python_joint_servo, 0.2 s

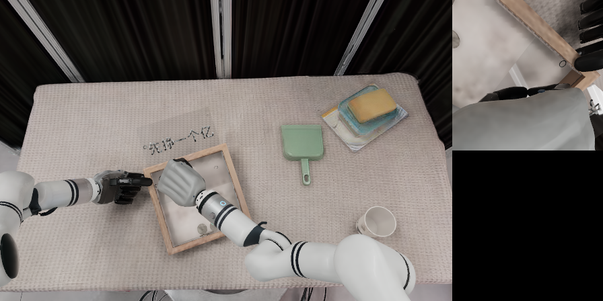R joints 81 -114 10 -59 -49 41 -66, 457 125 79, 31 10 -95, 49 83 25, 0, tips 10 101 105, -1 106 137, -7 86 89, -22 89 75, -39 89 66. L joints -69 -89 40 -41 115 48 -182, 459 204 73, 5 -99 -9, 29 10 -95, 43, tips -30 92 123, -21 128 146, -5 80 81, 14 85 86, 29 89 67. Camera 212 4 871, 39 1 -92, 0 -100 -1
right.servo_j([1.420, -1.993, 0.170, -1.028, -0.847, 0.719, -1.159])
right.gripper.move(0.000)
right.move_thumb(0.010, 0.101, 0.105)
right.move_index(-0.001, 0.106, 0.137)
right.move_middle(-0.007, 0.086, 0.089)
right.move_ring(-0.022, 0.089, 0.075)
right.move_little(-0.039, 0.089, 0.066)
left.servo_j([-1.202, -1.546, 0.703, -0.717, 2.015, 0.829, -3.185])
left.gripper.move(0.043)
left.move_thumb(-0.030, 0.092, 0.123)
left.move_index(-0.021, 0.128, 0.146)
left.move_middle(-0.005, 0.080, 0.081)
left.move_ring(0.014, 0.085, 0.086)
left.move_little(0.029, 0.089, 0.067)

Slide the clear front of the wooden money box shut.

right.servo_j([1.380, -1.985, 0.144, -1.136, -0.808, 0.784, -1.232])
left.servo_j([-1.202, -1.546, 0.703, -0.717, 2.015, 0.830, -3.183])
left.gripper.move(0.000)
left.move_thumb(-0.030, 0.091, 0.124)
